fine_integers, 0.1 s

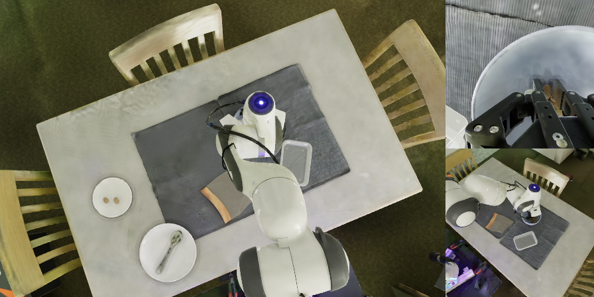R 649 -161 26, 0 -1 -100, 98 17 0, 20. Camera 451 32 1294, 13 -5 -99, -38 -93 0
64950,-16141,2586,20155,24030,-145,1984

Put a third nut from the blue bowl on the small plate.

65248,-16237,2343,20168,24042,-30,1910
